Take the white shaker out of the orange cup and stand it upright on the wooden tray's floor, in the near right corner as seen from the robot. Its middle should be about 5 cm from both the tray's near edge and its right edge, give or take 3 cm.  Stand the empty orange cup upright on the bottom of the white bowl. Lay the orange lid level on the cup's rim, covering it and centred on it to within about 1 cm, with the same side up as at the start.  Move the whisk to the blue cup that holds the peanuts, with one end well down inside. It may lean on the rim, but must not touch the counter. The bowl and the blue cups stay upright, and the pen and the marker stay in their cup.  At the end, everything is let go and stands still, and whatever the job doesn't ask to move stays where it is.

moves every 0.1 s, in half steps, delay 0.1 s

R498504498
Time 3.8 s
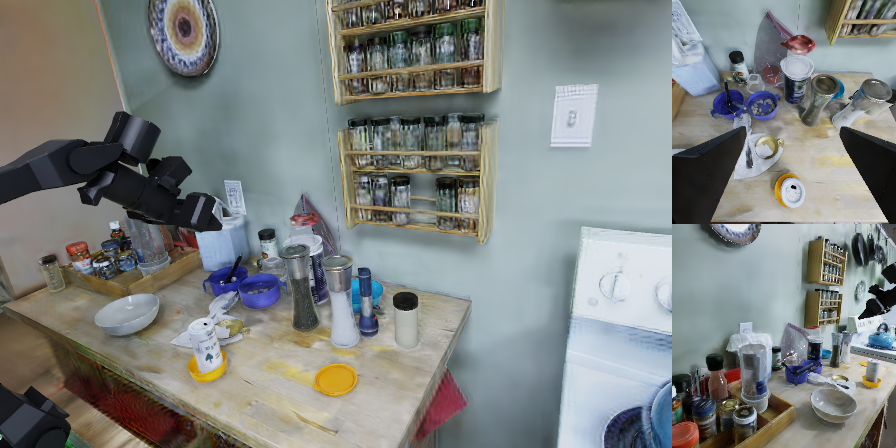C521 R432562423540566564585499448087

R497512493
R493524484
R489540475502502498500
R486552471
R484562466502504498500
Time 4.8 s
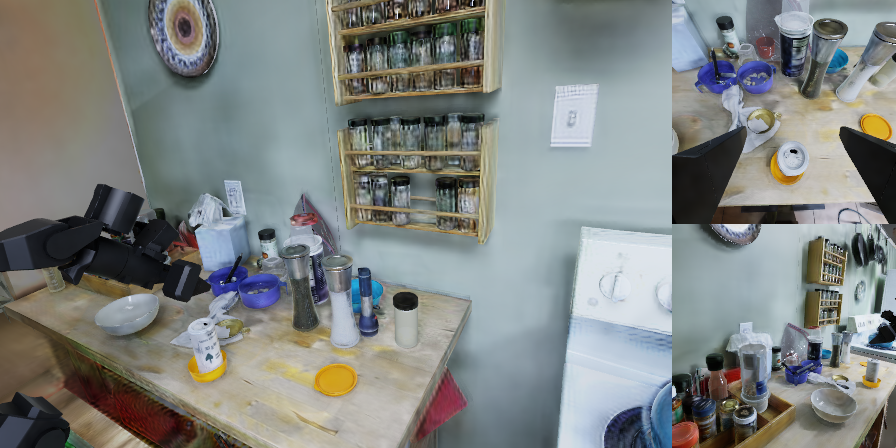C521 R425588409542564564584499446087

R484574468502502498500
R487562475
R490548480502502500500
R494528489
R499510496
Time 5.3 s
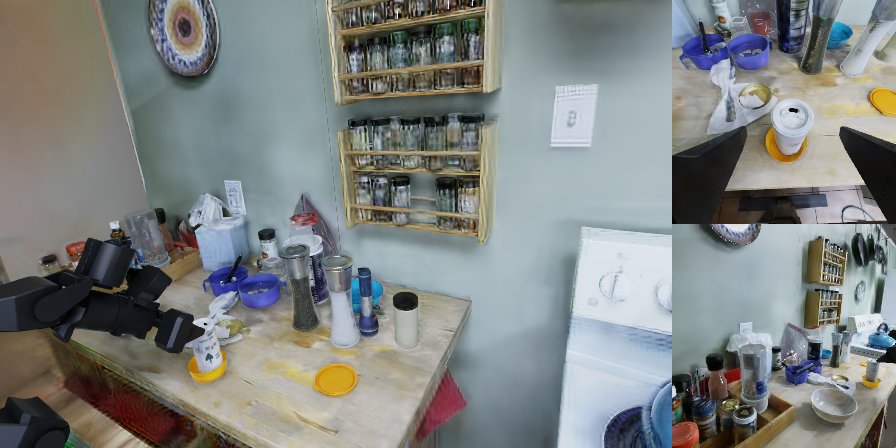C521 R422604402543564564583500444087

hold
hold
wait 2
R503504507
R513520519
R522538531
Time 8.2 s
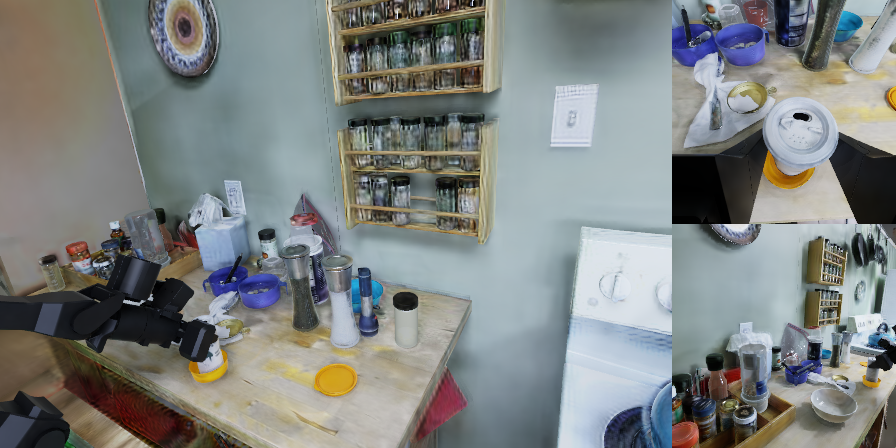C521 R427611409543563564583500444044

R500430500
R500462500
R500486500
hold
hold
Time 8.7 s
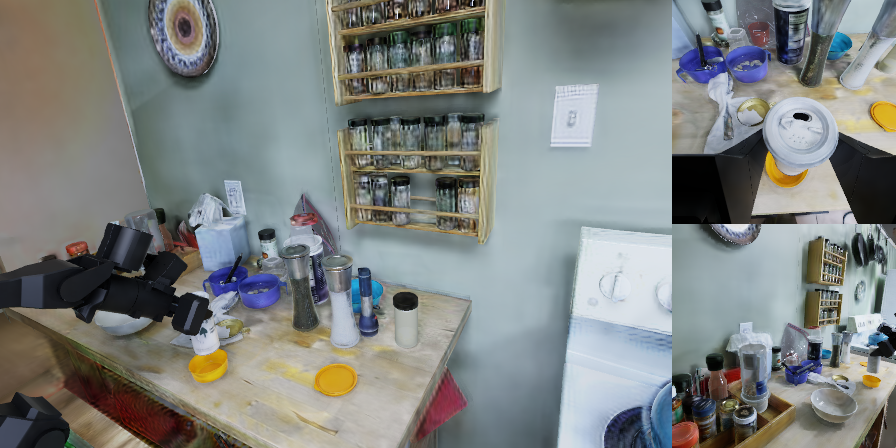C521 R427600409544563564583500444044

hold
R501498504
R498488520500496500490
R492476541500490500490
R487464563500486500490
R481456582502482500490
R472454600502480500490
R460454618500476500490
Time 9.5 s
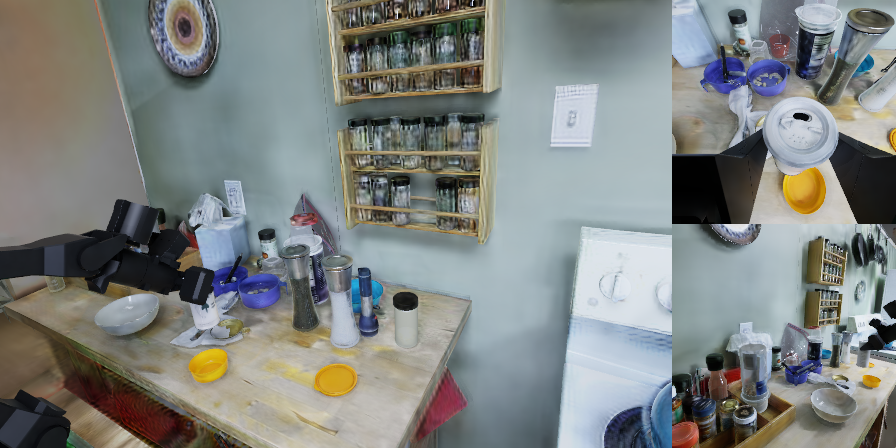C521 R424593424536563569589500454044

R447458632500474500490
R429464641500472500490
R411474647500470498490
R393484648500470500490
R375494644502470500490
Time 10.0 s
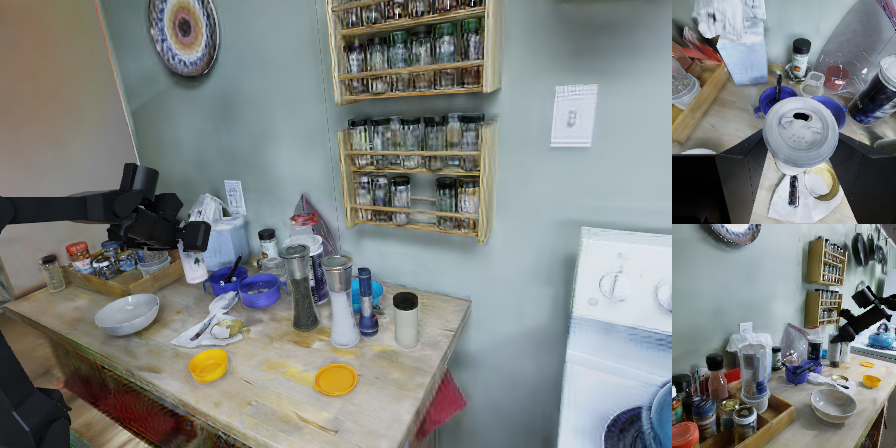C521 R407585458519563575597499476044

R361504633502470500490
R352516619500470500490
R346524604500472500490
R348530584500476500490
R356532565502478500490
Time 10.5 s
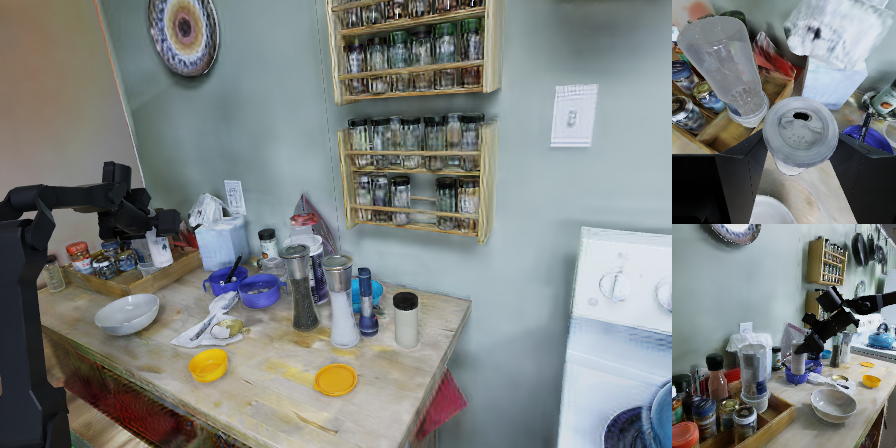C521 R371589489499564577600500502044

R370532547502480500490
R393530534500484500490
R420522523500490500490
R453512513500494500490
R483504505
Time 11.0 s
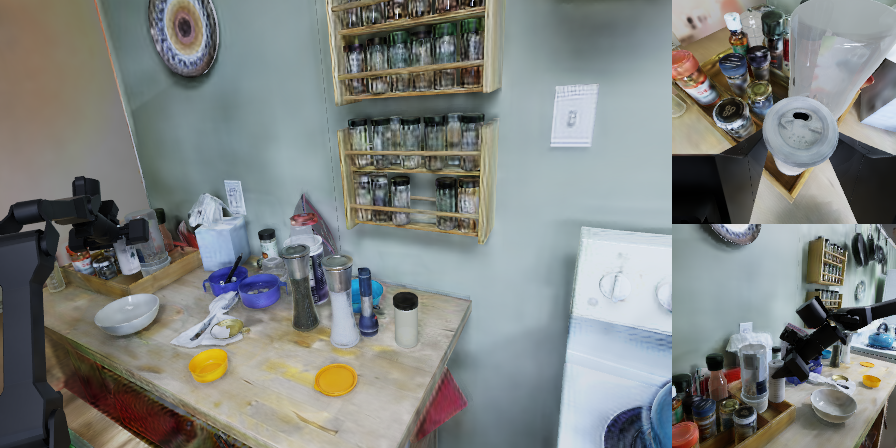C521 R343597498488564576599500516044

hold
hold
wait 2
R499528504
R498582510
R500596508
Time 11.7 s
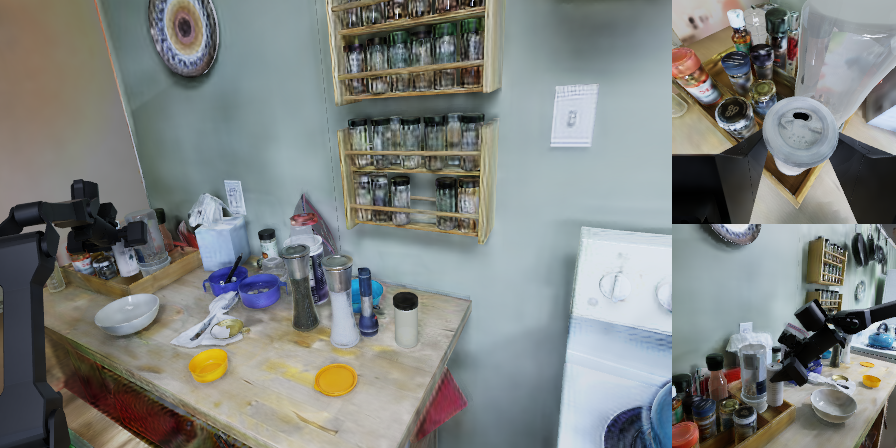C521 R342601499488563576599500516044

R504560503
R502512500
R500494502
hold
hold
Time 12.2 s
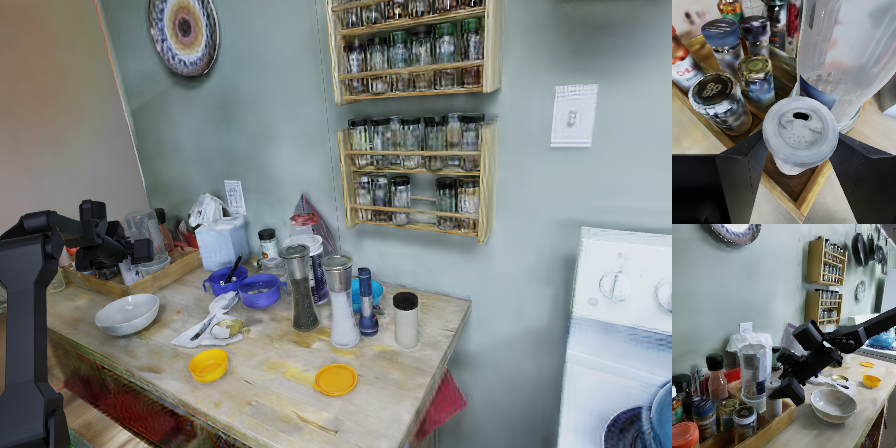C521 R343612499488564576599500516044

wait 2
R500504500
R500506500
R500508500
R500510500
R500512500
R500510500
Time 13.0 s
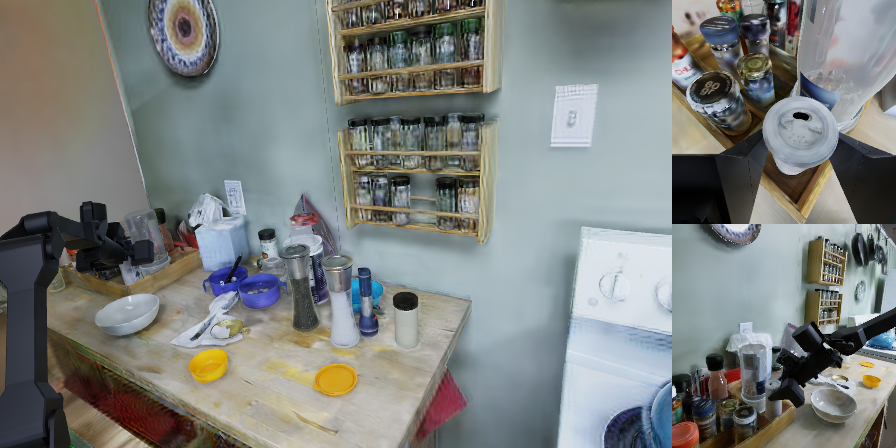C521 R343613500488564576599500516044

R500508500
R500500500
hold
hold
hold
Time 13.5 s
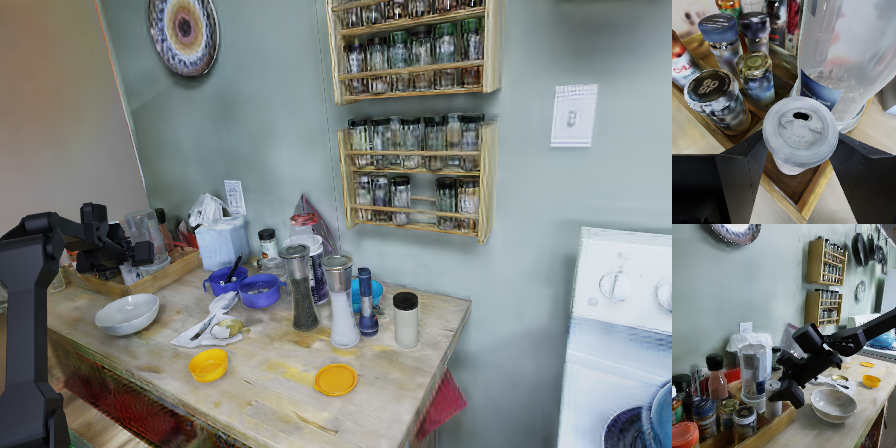C521 R342613500488564576599500516044

hold
R500502500500500500540
R500500502500500500540
R500496500500500500534
R500496500500500500512
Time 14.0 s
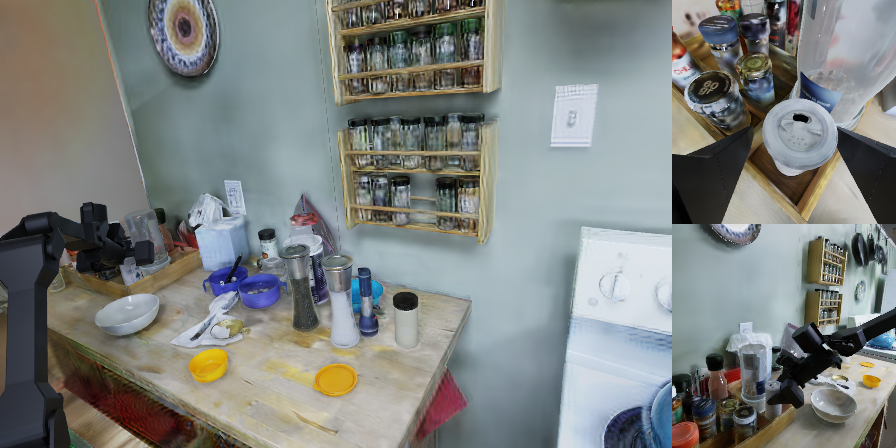C521 R342613500488563576599500516081

R500488500
R500482500
R505462476
R508446451
R510440439
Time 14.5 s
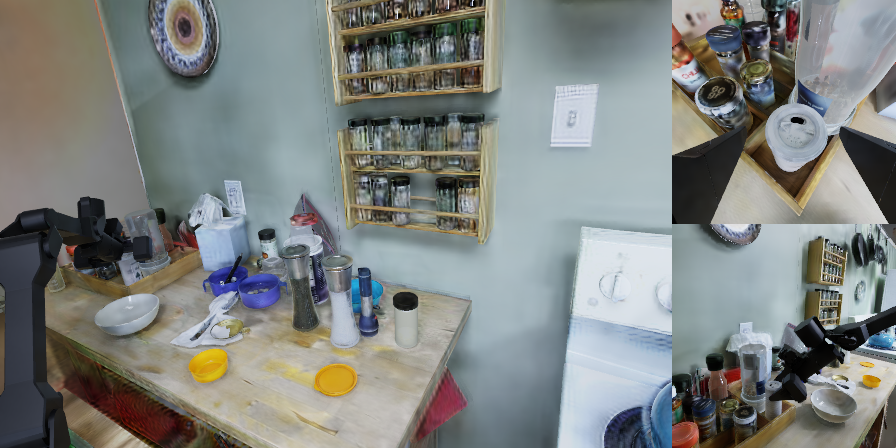C521 R343608497488563576599500516086

R510438439
R508466463
R503490486
R500504498
hold
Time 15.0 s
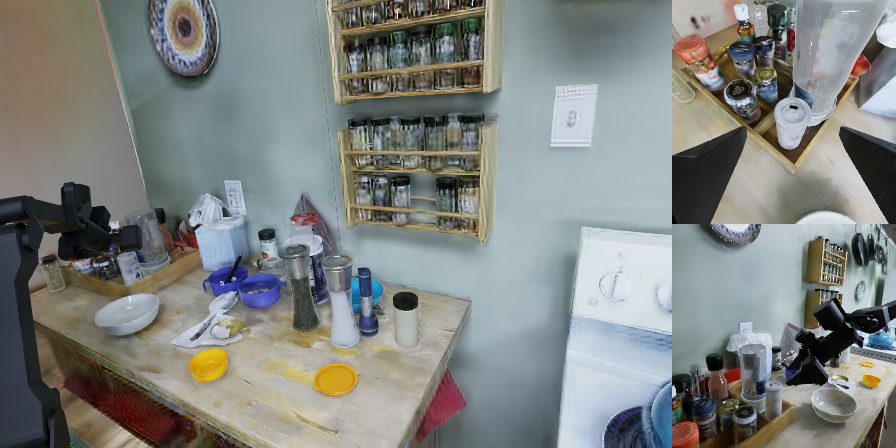C521 R344598488487563577599499517086

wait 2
R513502496498502500500
R553508488494508499500
R606518472488516498500
R655528452482524496500
R684536425478532496500
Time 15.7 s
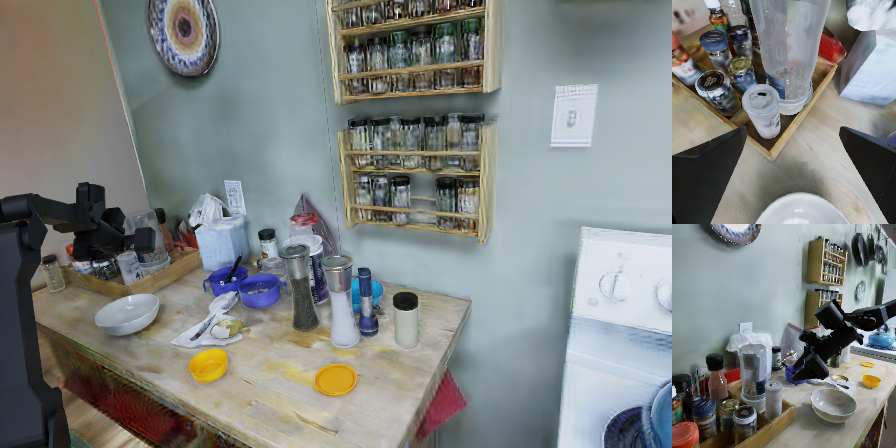C521 R359600484494567574600499508086

R697542395474536497500
R697550364471538500500
R682554339471540504500
R654558321470542508500
R623558315471542511500
